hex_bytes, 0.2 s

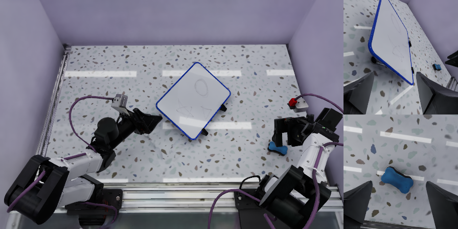R 428 874 397, -10 78 61, 99 0 16, 88. L -67 820 451, 66 9 74, 60 -66 -46, 67. Camera 969, 0 87 49, 100 0 0

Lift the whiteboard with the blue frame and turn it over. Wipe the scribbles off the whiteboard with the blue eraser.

7DB7F68258E779B6850007BD7CC8297DD7BF7144CF
